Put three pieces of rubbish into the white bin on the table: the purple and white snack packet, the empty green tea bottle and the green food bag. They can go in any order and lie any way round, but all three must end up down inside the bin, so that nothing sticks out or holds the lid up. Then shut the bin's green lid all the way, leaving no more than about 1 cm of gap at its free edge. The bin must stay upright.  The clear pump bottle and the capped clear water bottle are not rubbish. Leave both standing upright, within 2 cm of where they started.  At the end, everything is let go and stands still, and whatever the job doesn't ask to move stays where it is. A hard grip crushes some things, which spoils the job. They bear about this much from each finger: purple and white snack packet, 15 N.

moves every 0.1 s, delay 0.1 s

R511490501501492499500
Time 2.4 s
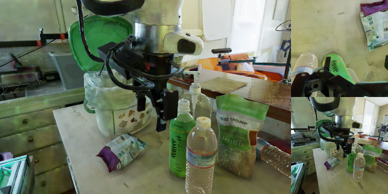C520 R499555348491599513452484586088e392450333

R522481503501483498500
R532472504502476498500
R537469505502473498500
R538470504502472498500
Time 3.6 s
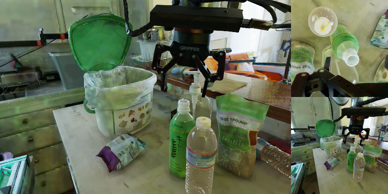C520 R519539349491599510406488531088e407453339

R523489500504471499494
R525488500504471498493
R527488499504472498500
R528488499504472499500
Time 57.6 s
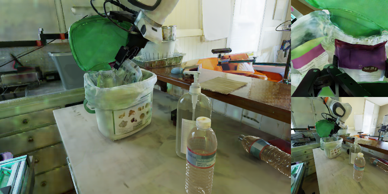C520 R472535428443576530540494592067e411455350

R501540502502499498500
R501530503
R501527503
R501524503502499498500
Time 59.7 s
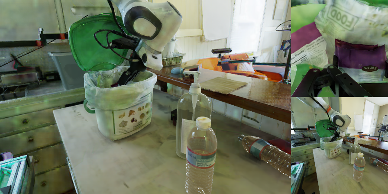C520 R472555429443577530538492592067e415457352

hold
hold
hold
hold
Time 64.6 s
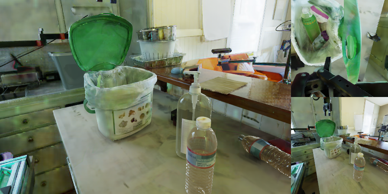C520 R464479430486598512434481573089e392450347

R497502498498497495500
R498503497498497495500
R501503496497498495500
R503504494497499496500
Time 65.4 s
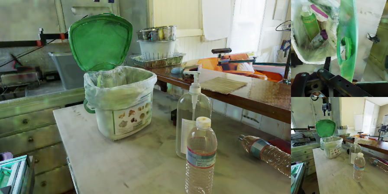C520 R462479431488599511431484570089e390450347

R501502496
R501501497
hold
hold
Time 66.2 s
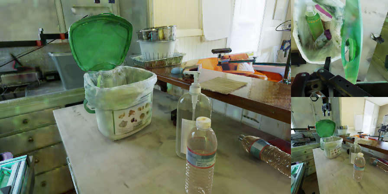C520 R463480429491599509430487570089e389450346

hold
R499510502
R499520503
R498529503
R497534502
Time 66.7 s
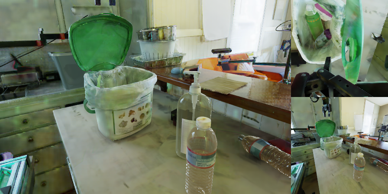C520 R463483430491599509430487570089e388450346

R501530495503500504500
R506524488506500506500
R512517482509500508500
R516512478511500509500
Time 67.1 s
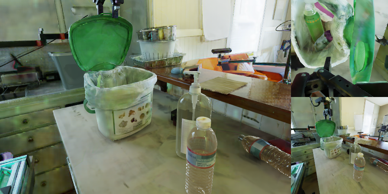C520 R465492429488599510430484570089e387449345

R520513476512501511500
R522515475514501513500
R515512483511500510500
R516516485511500511500
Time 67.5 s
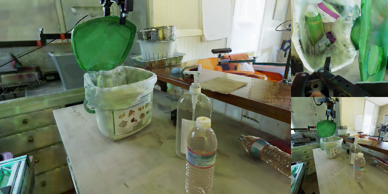C520 R471496421480596519432473568089e388449343

R517520487512500512500
R513517492510500510500
R517521489511500512500
R518524489512500513500
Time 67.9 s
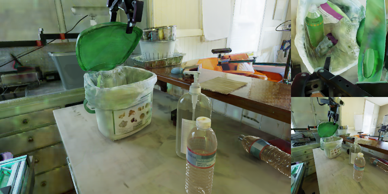C520 R477502414471591529436459565089e391450342

R514519493511499511500
R514524492511499512500
R513527492512499513500
R508521495510499512500
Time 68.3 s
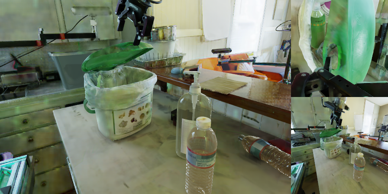C520 R483510409464585537440448561089e397450342

R509525494511499513500
R509529494512499514500
R506522498511499512500
R506524498511499512500
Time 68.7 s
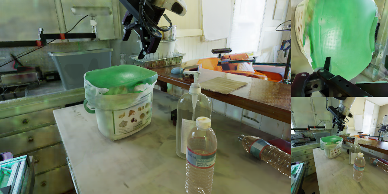C520 R486519405456578545445437555089e403452343

R506524500511499512500
R505525500511499512500
R505527500511500512500
R508515497509500510500
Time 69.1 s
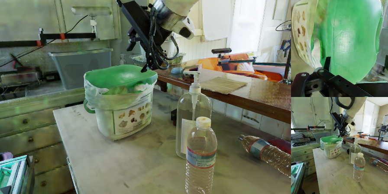C520 R488528403449569552451428549089e410454343

R511502495507500508500
R513488493504499505500
R515478493503499504500
R518465491502499503500
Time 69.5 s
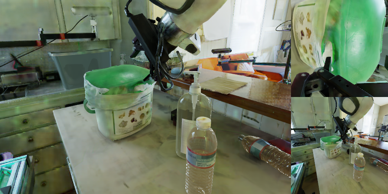C520 R491531400446563555456423545089e416456343

R521457489502499503500
R524449487501499503500
R525444486501500504500
R520459492500500504500
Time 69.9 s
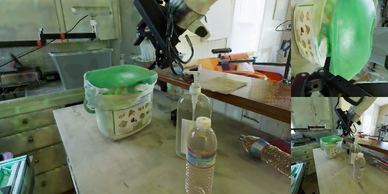C520 R495520394446563556454422543089e418457342

R514475499500500505500
R509489504499500505500
R505496508500499505500
R504497508500500505500
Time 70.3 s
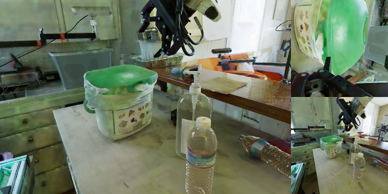C520 R499513391447563556454423543089e420458341

R502495508500500505500
R502495506500500504500
R502496504
R502497502
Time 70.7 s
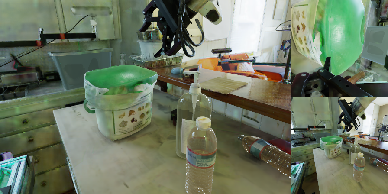C520 R499512393444561556457421543089e423460341

hold
hold
hold
hold
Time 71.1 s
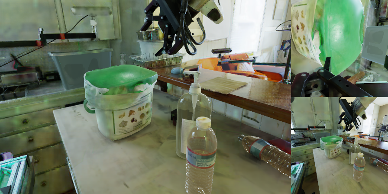C520 R500511393444561556457421543089e424461342

hold
hold
hold
hold
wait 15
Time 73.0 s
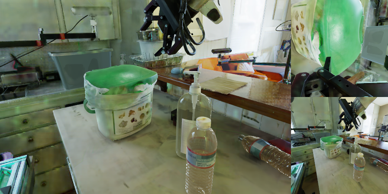C520 R499511393444560556458420543089e424460342

hold
hold
hold
hold
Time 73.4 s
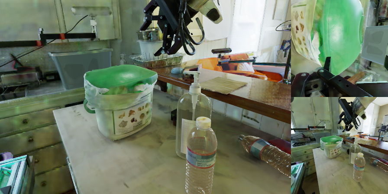C520 R499511393444560556458420543089e424460342

hold
hold
hold
hold
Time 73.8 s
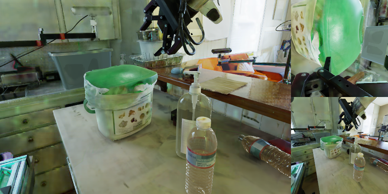C520 R499511393444560556458420543089e424460342

done
